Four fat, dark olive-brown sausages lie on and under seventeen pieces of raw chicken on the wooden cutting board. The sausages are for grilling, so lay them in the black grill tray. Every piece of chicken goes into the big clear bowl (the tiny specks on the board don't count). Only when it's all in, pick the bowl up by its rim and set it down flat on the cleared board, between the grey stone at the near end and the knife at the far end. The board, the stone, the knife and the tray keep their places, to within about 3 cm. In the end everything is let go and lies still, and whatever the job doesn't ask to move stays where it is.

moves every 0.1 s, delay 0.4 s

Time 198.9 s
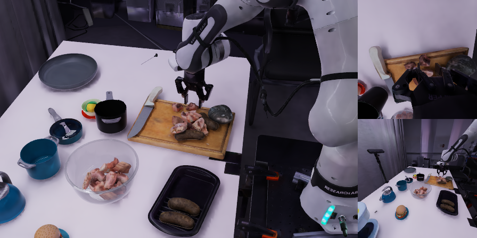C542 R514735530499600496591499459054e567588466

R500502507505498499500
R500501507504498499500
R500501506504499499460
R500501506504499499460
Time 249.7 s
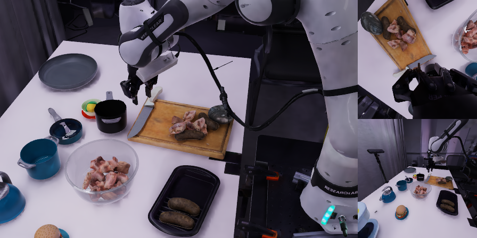C542 R470705503500600502427502432052e551579439

R507494492
R506495493
R504497495
R502499498
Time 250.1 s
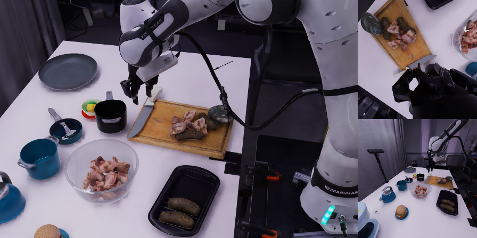C542 R471705503500600501426501432052e551578439

hold
R499502501
R498502502
R498502502
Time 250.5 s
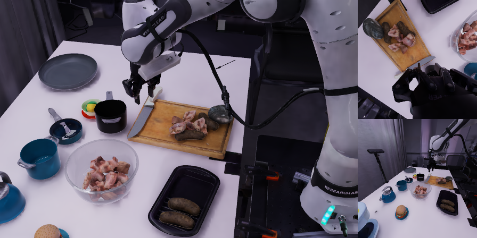C542 R472703501500600500425500433052e553577437

R498502502
R498502502
R498502502
R498502502
R498502502
R498502502
R498501502
R498501502
R498500502
R498500502
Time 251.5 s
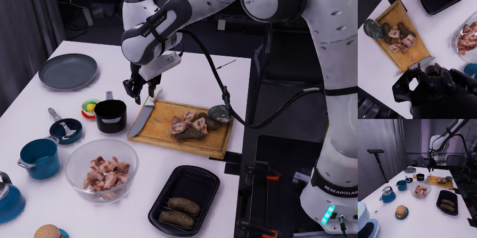C542 R473703500501600500426500433052e553577437

hold
hold
hold
hold
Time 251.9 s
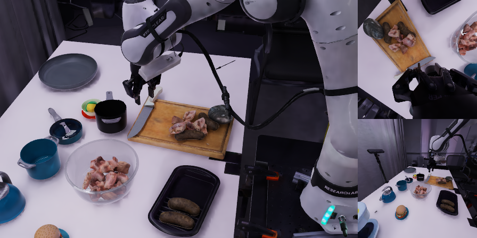C542 R472703501500600500426500433052e552577437

hold
R514505504
R527510509
R539515514
R546518516
R544516514
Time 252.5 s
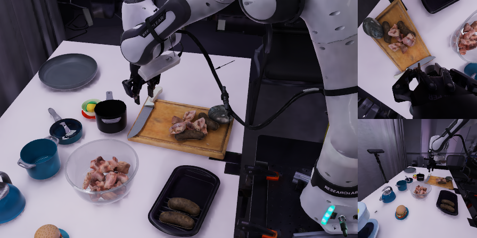C542 R472704501500600500426501433052e553577438

R542518511
R540519509
R536519507
R528527504
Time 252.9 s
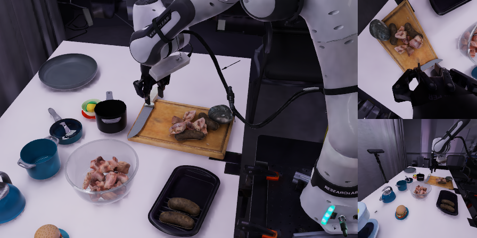C542 R484709507502600499426501433052e554577440

R520535502501499503500
R513539500
R506545498
R502548497
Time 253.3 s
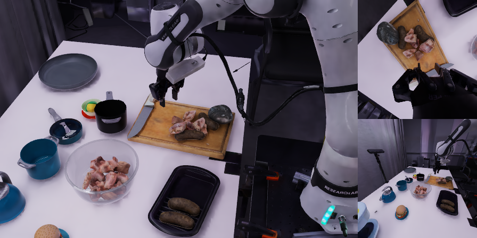C542 R494715511502600499426501433052e555578443

R498537497
R497531498
R495526500
R494519501
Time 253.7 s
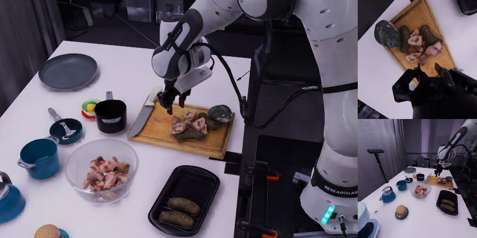C542 R498727511501600499426500433052e553582446

R494514501
R495510501
R496510500
R496510500
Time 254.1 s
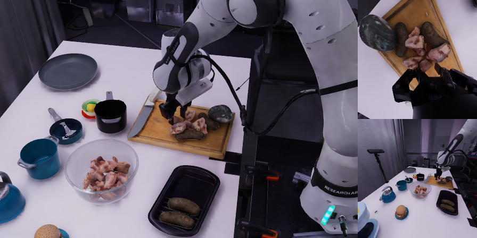C542 R499736511502600499426501432052e550586449

R496509500
R496509500501500502460
R496509500501500502460
R497510500501500502460
R498510498500500501461
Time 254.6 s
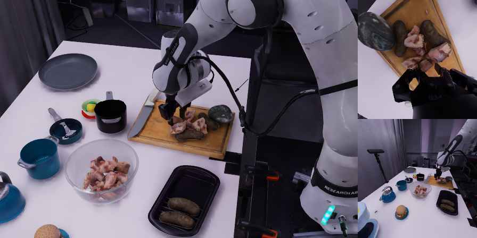C542 R498736511501600499426500433052e549587450

R498510498500500501467
R498510498500500501468
R498510498500500501468
R498510498501500501468
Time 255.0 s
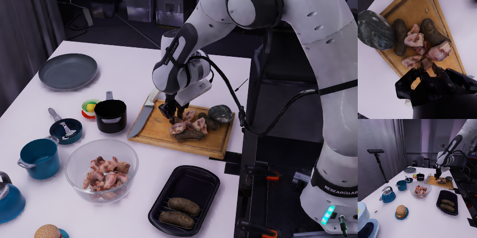C542 R498736511501600499426500433032e550587450

R498510498
R498510498
R498510498
R498510498
R499502498
R499495498
R499479498
R499463498
R498446497
R499432494
R498428485
R496429476
R491438465
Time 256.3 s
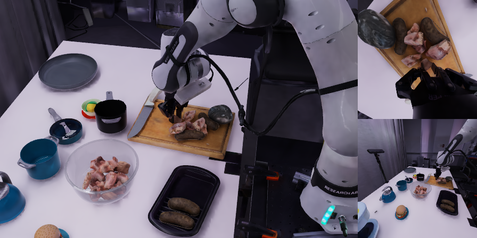C542 R496732512499600500426499433031e551585448

R488446457
R494463465
R503477476500502498490
R511487488501502498490
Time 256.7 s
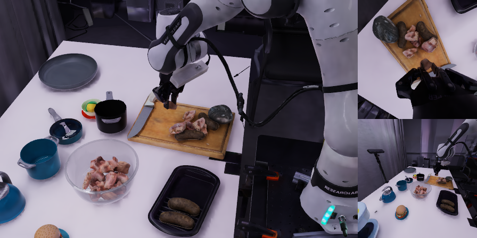C542 R491714510498600499427498431031e556577443

R515492495501502497490
R514492496501502497490
R511491495501502498490
R509491495
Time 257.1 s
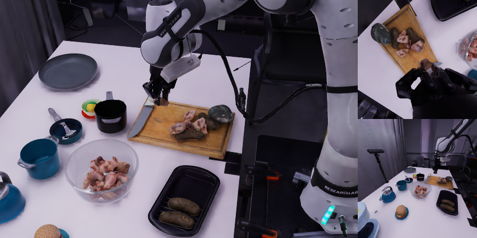C542 R486707502498600499428497431031e559573438

R506492495
R504495496
R501498498
hold
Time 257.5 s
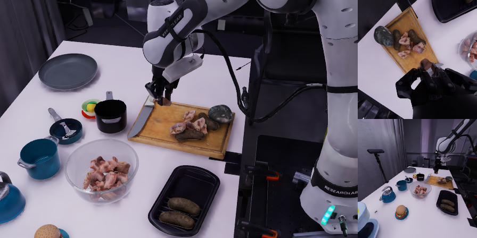C542 R489706502499600499427499432031e560572437

R499502501
R499503502
R498502502
R498502502
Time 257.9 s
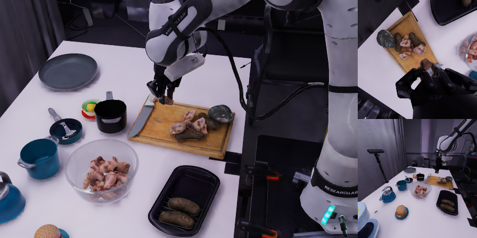C542 R490704501500600500426499432031e561570436

R498502502
R498502502
R498502502
R498502502
R498502502
R498502502
R497501502
R498500502
R498500501
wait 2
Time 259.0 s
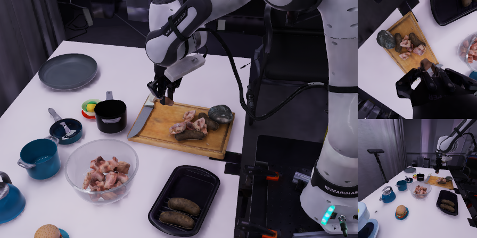C542 R490705501500600500426500432030e561570436

hold
hold
R492501487500495500490
R485502474500490500490
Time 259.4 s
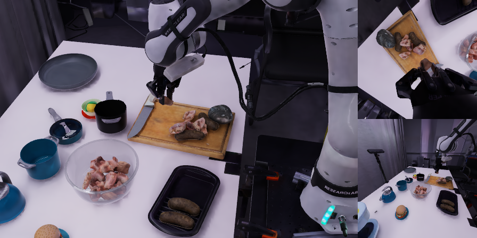C542 R490705501500600500426500432030e561571436

R483502471500489500490
R480502465500487500490
R481503462500486500490
R481503462500486501490
R481503459500485501490
R480503459500485501490
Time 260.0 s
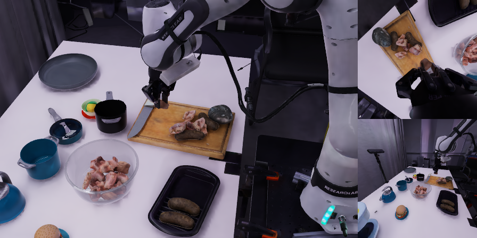C542 R484705494500600500432500427030e559571434

R481503460500485501490
R480503460500485501490
R479503460500485501490
R479503461500485501490
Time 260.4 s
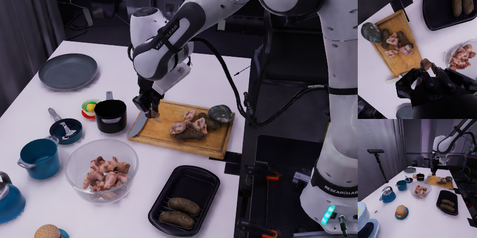C542 R477706482501600499442500419030e558571431

R478503461501485501490
R476503461501485502490
R475503463501485502490
R474504463500485502490
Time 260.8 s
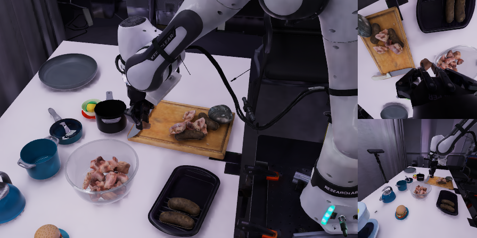C542 R471706470501600499453500412030e556571428

R473504463500484501490
R473504464500485501490
R473508463500485501490
R474511462500485501490
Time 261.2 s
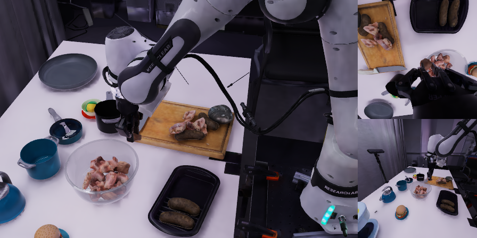C542 R465707457501600499466500406030e554572425

R475513464500485501490
R477522468500486501490
R479530472500487501490
R480535477500488501490
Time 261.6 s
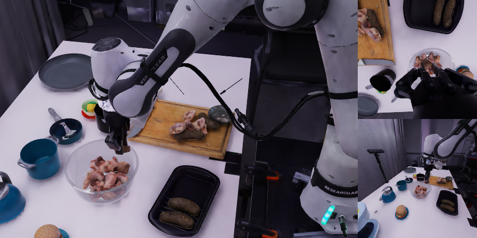C542 R457709445500600500479500402030e550574423

R484542484500491501490
R486546490499494501490
R489539495499496502490
R491531498499497502490
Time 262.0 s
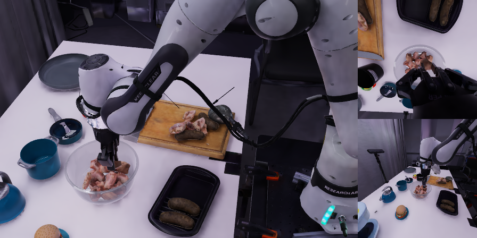C542 R452715436501600500490500400030e545579421

R492517499500498502490
R493506500500498502490
R493500500500498502516
R495498500500498502516
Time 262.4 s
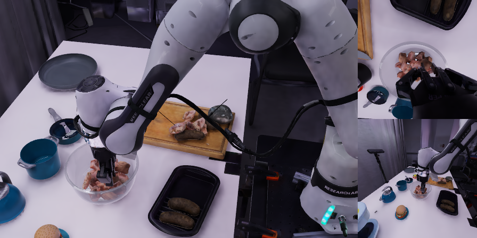C542 R451728433502600500494500400030e539585422

R496499499500498502516
R497499499500498502508
R498500499
hold
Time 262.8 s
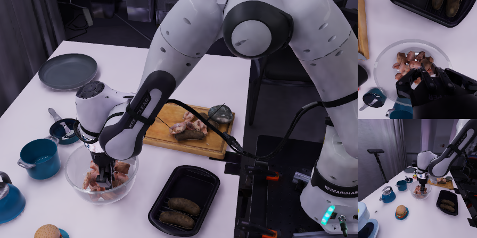C542 R450729433502600500494500400037e537587422

hold
hold
hold
hold
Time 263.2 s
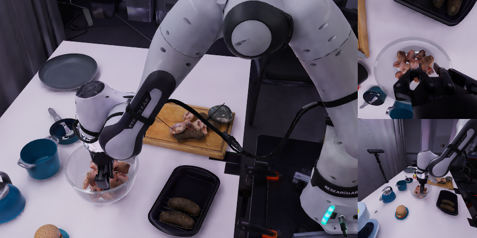C542 R449729433500600500495500400045e537587422

hold
R502484501
R502469502
R508450510500498500521
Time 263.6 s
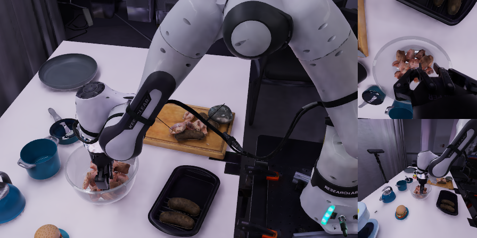C542 R449730433500600500496500400045e537586422

R516435518500495499521
R528440527500492498519
R535450532499490498509
R539464534499489497500
R541477534499489497500
R540485533499489497500
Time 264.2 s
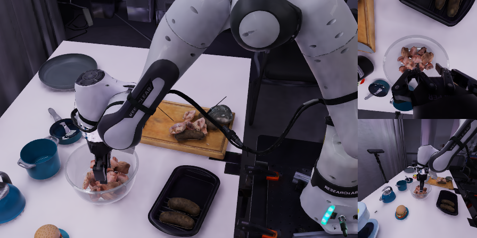C542 R448717438498600501500501400067e542581423

R538489532499489498500
R537490532499488498500
R535490533499488499500
R534489533499488499500
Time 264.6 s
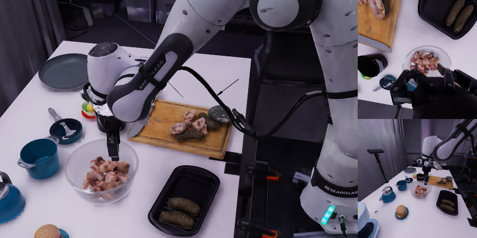C542 R457710450498600501511501401067e550575426

R532489534499489500500
R532489534498489500500
R531489534498489501500
R531490534498489501500
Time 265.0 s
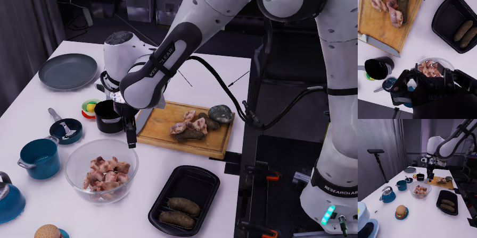C542 R467709462500600501524501403067e555572430

R530490533499489501500
R529490533499489501500
R528490533499489501500
R529490534499489501500
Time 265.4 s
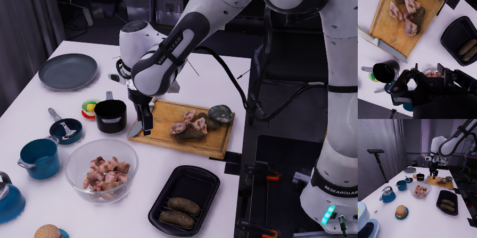C542 R476708475501600501536500407067e559571433

R529490534499489501500
R529490535499489501500
R529490535498489501500
R527490533498490501500
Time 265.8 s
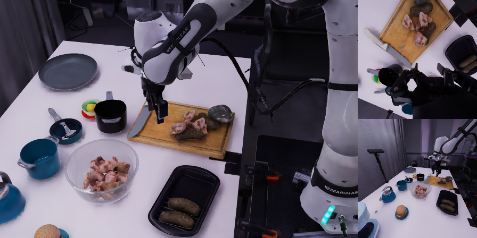C542 R484707487501600501547500412067e563570436

R520491523498493501500
R516491519499494501500
R512491515499495501500
R511491514499495501500
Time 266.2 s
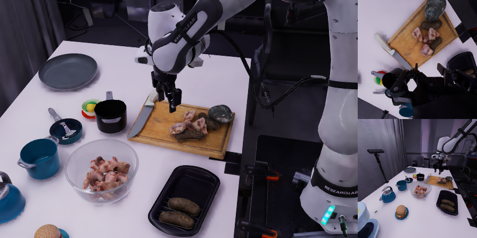C542 R493706499501600501558500418067e566569439

R510491514498496501500
R508491513498497501500
R506491511
R505492509498499500500
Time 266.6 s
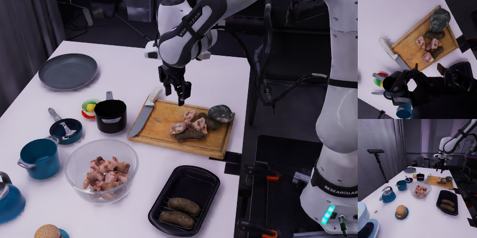C542 R498706504501600501564500423067e568569441

R504492508498499500500
R504493507
R504493507498499500500
R503493505
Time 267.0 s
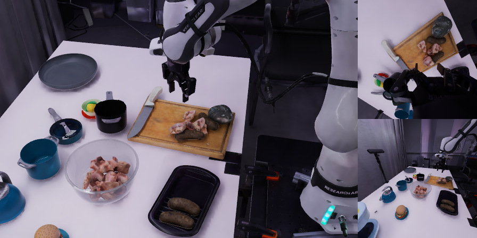C542 R501706508500600501566501425067e569569442

R502494503
R500494501
R500494500
R499494500
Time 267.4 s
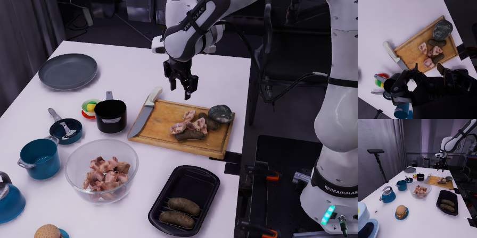C542 R502705510500600502568501427067e569569443

R499494500
R499494500
R500496500
R500497499
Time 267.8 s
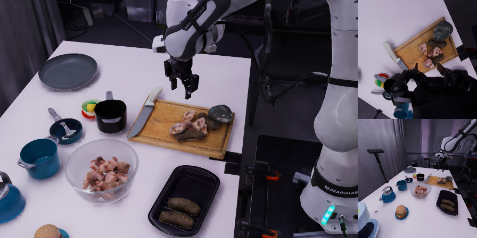C542 R502705511500600501568501427067e569569443

R500499498
R500499498
hold
hold
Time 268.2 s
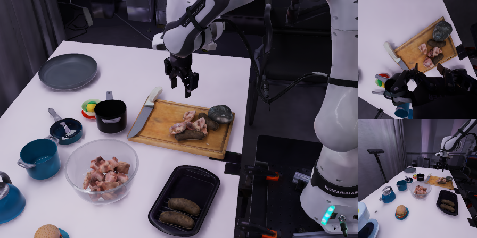C542 R502704511500600500567500426067e569569443

hold
hold
hold
hold
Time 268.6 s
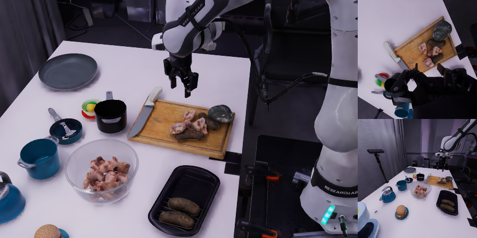C542 R502704511500600500567500426067e569569443

R507511507
R513522516
R512522515
R512532519
R510540522
R507539521
R503545518
R499550516
R495545513
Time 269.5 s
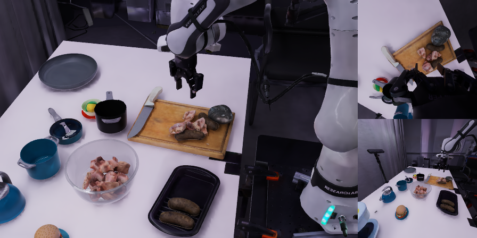C542 R508709514502600499567498426067e568571446

R493549511
R493551510
R493542510
R493539510
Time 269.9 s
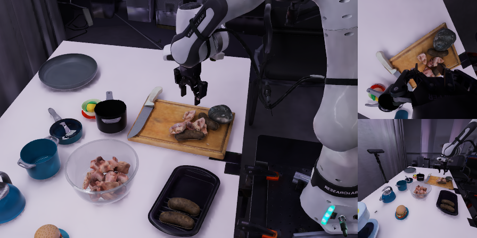C542 R511720517502600498567498426067e566576451

R493535510
R493528510
R493523509
R493517509
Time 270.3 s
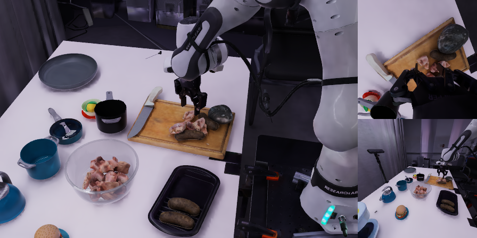C542 R511731517502600498567497426067e562582456

R494513509
R494510508
R494509508
R495509507502499502460
